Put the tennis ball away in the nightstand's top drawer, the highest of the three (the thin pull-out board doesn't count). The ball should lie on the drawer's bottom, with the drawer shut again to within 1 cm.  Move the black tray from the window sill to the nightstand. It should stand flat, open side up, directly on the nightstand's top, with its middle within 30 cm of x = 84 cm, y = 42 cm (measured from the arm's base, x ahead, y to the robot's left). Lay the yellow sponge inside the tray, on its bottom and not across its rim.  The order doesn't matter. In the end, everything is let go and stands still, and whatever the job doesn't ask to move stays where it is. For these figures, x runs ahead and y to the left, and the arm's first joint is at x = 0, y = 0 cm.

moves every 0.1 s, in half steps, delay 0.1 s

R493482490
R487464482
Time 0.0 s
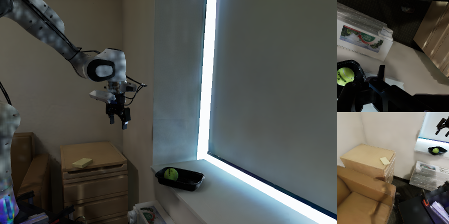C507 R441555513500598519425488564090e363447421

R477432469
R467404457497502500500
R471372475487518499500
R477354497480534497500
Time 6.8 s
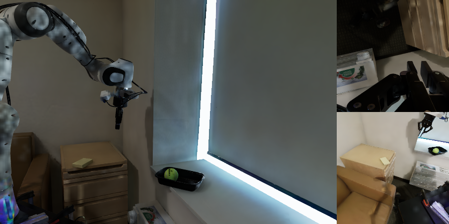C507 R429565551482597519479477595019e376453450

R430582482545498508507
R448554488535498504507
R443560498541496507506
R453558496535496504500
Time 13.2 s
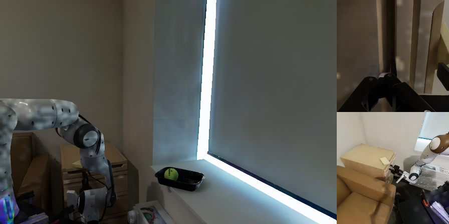C507 R372644586458468585514405472062e402553490

R499490501
R499490501
R499492501
R499492501
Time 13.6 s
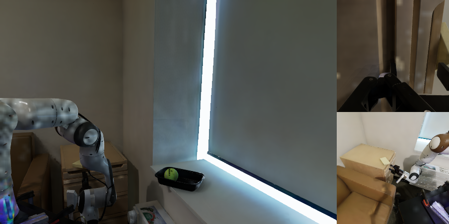C507 R372644586458469586514405473062e402552490

R499492501
R501486496
R504482490
R510482479
R515482467
R525482449
R533482432507500501500
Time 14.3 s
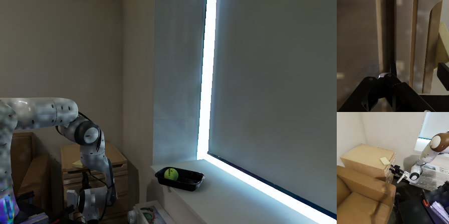C507 R373644584458471586514404474062e403550490

R544482409507500501500
R551482390507500501500e541486475
R558482378508502500500e546486470
R561482372508502500500
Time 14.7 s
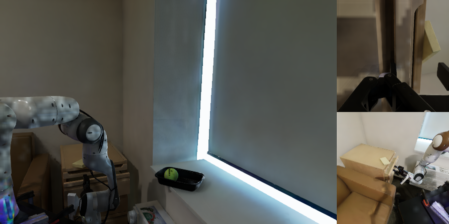C507 R378644573457471586515404475062e406548488

R556482376508502500500
R554482385508502500500
R543482405507502498500
R533484423507502498500
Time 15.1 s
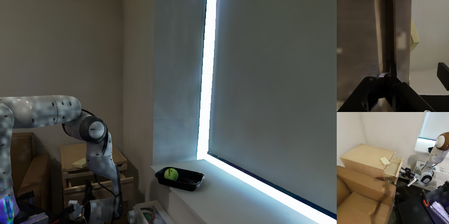C507 R387644556458471586515404475062e412547484

R519494449508502497500
R509502467510502498500
R504510482510502498527
R501518484510500498527
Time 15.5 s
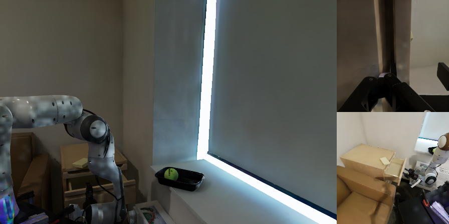C507 R390644549458471586516404475064e414547482

R504522479508500497524
R507534473506500494515
R511538463503500494506
R512538456503500494500e521536464
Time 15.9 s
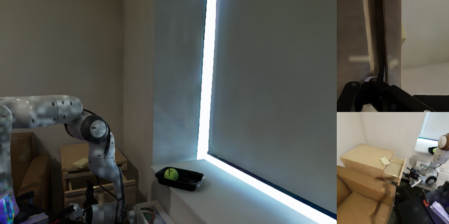C507 R392641548459467585517405472090e415547481

R505540463503502494500e518536467
R501540473503502494500
R494542483501502493500
R487542487501502493500
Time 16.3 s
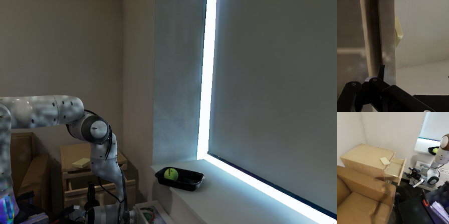C507 R395641544459467585517406472090e417547479

R484542490501500493500
R484542490501500493500
R487540493
R493534496
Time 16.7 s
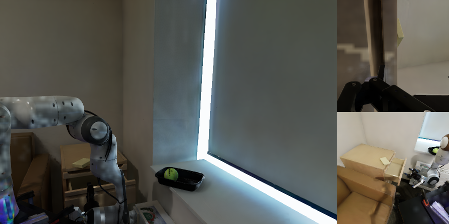C507 R393643543458467585516406471090e417548478

R499524501
R503514503
R504504504
R504498504
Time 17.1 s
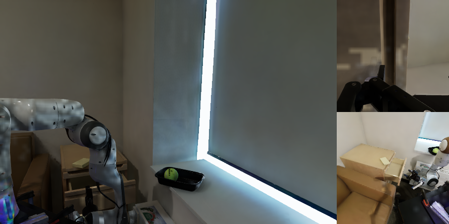C507 R392647542458467585514405471090e417552477

R501496501
hold
hold
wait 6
R501496501
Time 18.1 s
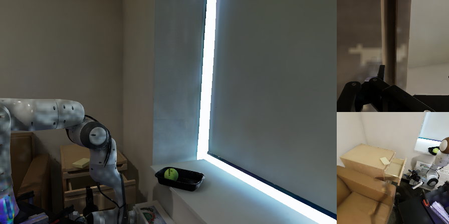C507 R393647542458468585514405471090e417552477

R501496501
R501496501
R501498501
hold
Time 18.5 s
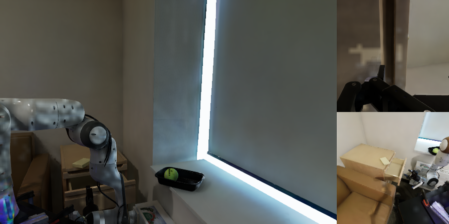C507 R393646542458468585514405471090e417551477

hold
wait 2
R506486494493500496500
R510468487484500493500
R524430473469500483500
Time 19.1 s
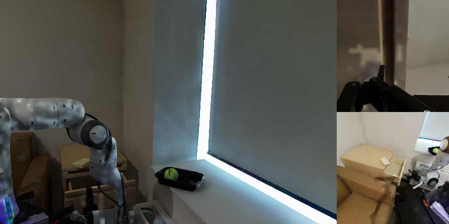C507 R393646542458469585514405472090e418548478

R538394461456500477500
R559364454443498467500
R574344452434498464500
R596340462432498461500e412180478
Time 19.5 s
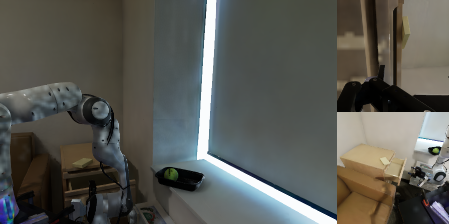C507 R400637536455492589505400493090e418525479

R613338476436500463500e391204455
R629340491440500461500
R634354494442500465500
R633374490442498468500
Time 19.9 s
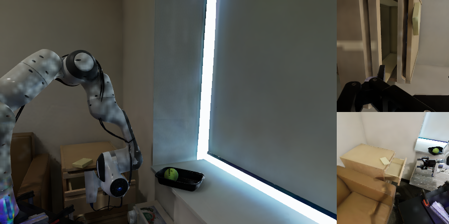C507 R419619531457531585486405528090e407487475

R633392490442498468500
R640410488442498468500
R650420490443498467500
R660430491443498467500
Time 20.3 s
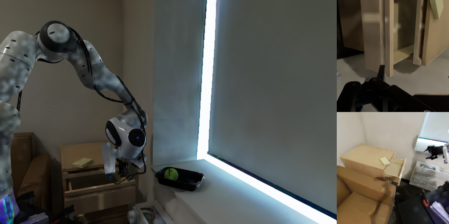C507 R440603527464563569471422556090e393467466

R665440491442498468500
R671452488442498468500
R675462486440498467500
R679478485439496468500
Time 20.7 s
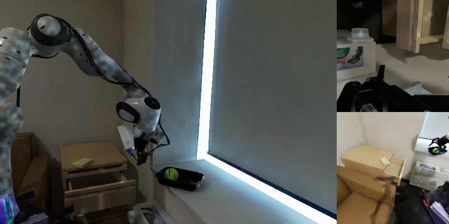C507 R463592522476585547461447576090e389463464

R685492482437496467500e535578582
R681504484437496470500e545594589
R674512485439494471500
R644516493450494477500
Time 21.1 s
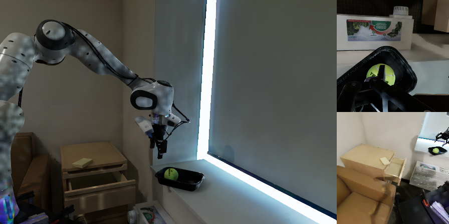C507 R487586516491597521455478587090e391469470

R613518496459494485500
R571518502473496493500
R543514508482496499500
R521510512489496503500
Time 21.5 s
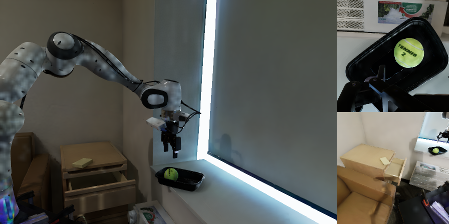C507 R503587513501600504454497589090e395477477

R510506513492494503500
R506504514493494504500
R503504514493494504500
R506504514494496503500
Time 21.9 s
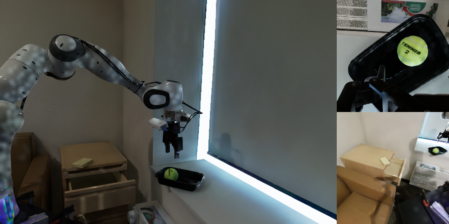C507 R504588513501600502454499589090e396480479

R507502513
R507500510
R506496506
R501496501
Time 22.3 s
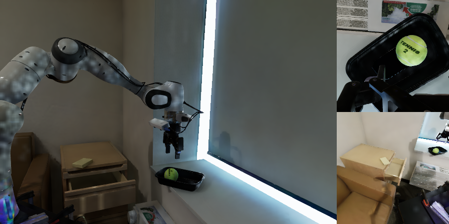C507 R505589515500600499452501588090e397482480

R500494500
R497496500
R496498499
R494498500
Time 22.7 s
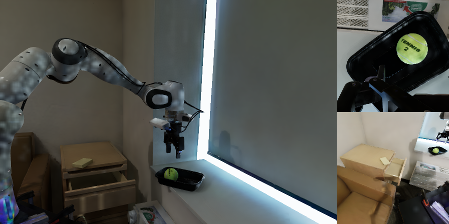C507 R505589515500600499452501588090e397483480

R494498500
R494498500
R494498500
R494498500
R494498500
R493518502
R492536503
R490568504
R493594507
R502606507
R509608506
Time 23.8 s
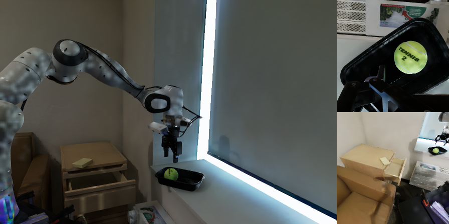C507 R502596515498600498452500588090e398484481

R514600505503498494500
R517590505503498494500
R518576507504496496500
R521566507506496494500
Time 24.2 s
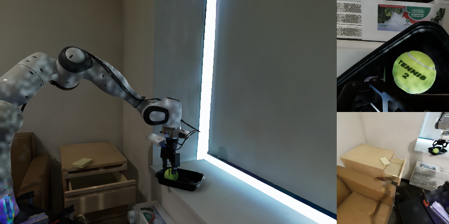C507 R501609514497600497454501589090e400490484

R523546508506496494500
R524530510506496494500
R523518511506494494500
R521514512506494494500
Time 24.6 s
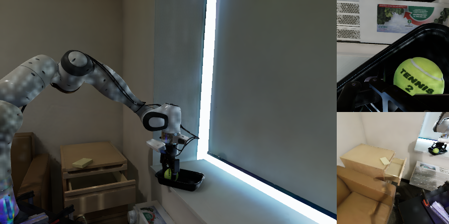C507 R501614514498600497454502589090e401493485

R521514512506494494500
R521516510506496497500
R517516505503496497500
R514514503
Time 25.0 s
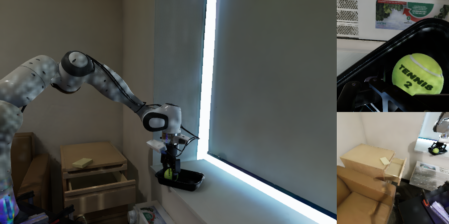C507 R502615515499600499453501588090e401493485

R509510503501498499460
R503504503501500499460
R500500503500500500460
R499496501500500500460
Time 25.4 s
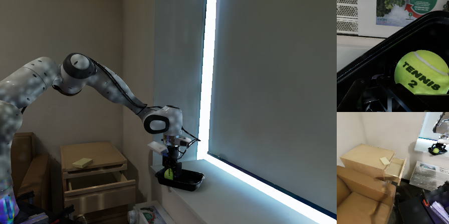C507 R504617515500600499452500588072e402495485

R497496500500500500460
R496496499500500500460
R496496499500500500460
R496496499
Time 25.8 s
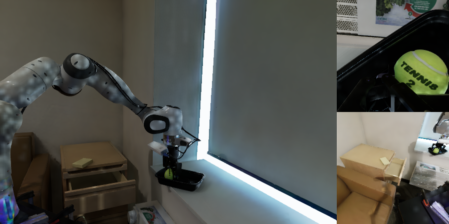C507 R504617516500600500452500588067e402495485

R496496499
R496496499
R496496499
R496496499
R496496499
R496496499
R496496499
R496476499
R496456499
R494412497
R493374493
R456356496499488504490
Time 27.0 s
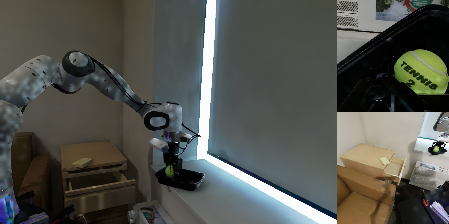C507 R505611517502600501451500587067e401492484

R419352502499478504490
R366398509500458506490
R326444515500444506490
R304484515500434506490
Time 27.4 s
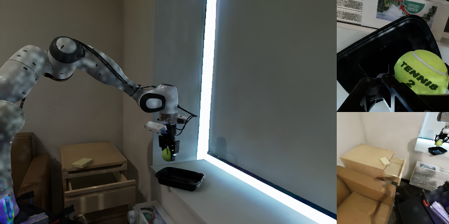C507 R497591520502600502440500580067e392479480

R302504514501428501490e416400426
R308512517503428500490e430412423
R314510522504428499490
R325510533507430498490
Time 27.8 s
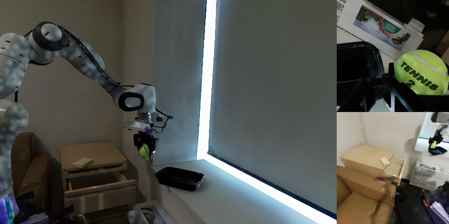C507 R469593525500600502415499553067e379467474

R334514545507434498490
R345522556507438498490
R358532565506442497490
R372542577504446496490
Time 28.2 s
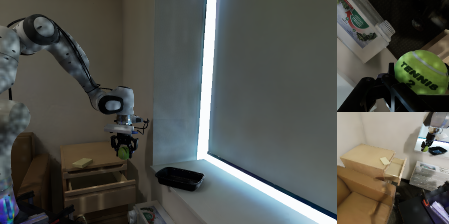C507 R441597534498600505402497521067e372461468

R385552586503450497490
R395560596503454497490
R405572606503458497490
R414584614501460496490
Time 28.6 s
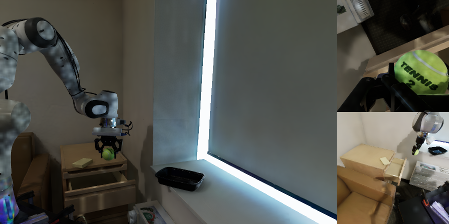C507 R419603547497600507400497493067e367462471

R418592621501462496490
R429610615501466496490e494594600
R438626610501470496490e501606602
R463646590500478497490
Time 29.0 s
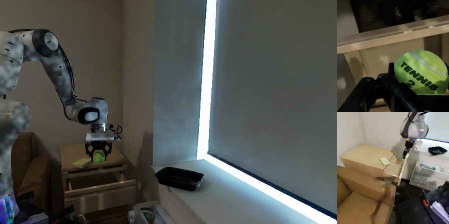C507 R401614561496600508404499472067e364470481

R485658569500486497490
R509668551500494497490
R520674539
R522676535
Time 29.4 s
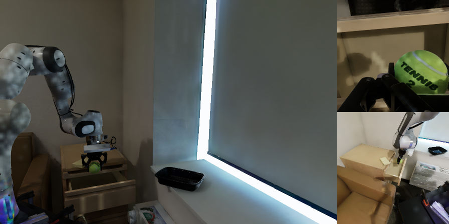C507 R394633569498600507407501463067e364484492

R519676535
R517662534
R516648532
R516622530
